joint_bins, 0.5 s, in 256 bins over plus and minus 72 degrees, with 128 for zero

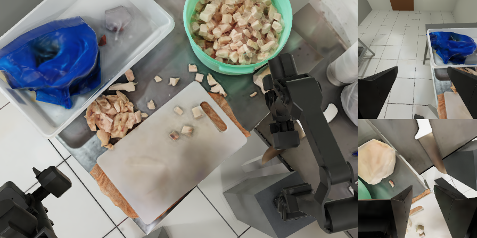R joints -17 85 62 -69 0 96, 227 -295 157, -3 2 -100, -93 37 4, 36. L joints 12 71 75 -44 -1 -1, 348 307 340, 74 17 -65, 23 -97 0, 86. Camera 180 15 1226, 15 -8 -99, -48 -88 0

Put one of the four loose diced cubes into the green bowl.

156 131 129 130 128 83 108 128 128 128 128 128 128 255
